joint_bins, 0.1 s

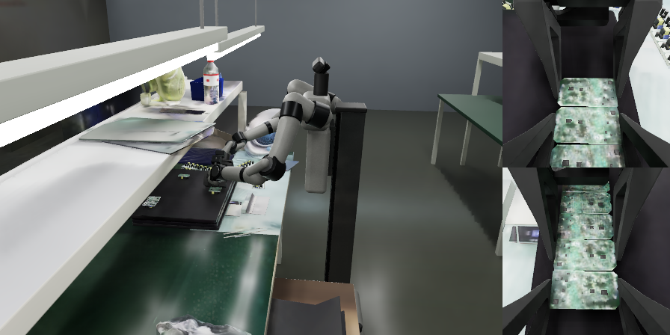R joints -19 49 -36 -99 13 1 -60, 432 -88 76, 0 79 -61, 100 0 0, 53. L joints -20 33 -43 -95 10 8 -51, 433 -47 77, -1 -85 -53, -100 1 1, 53. Camera 30 1851 855, 12 -93 -34, -99 -13 0

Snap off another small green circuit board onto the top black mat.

124 129 123 122 124 140 131 36 128 128 128 128 128 128 128 36
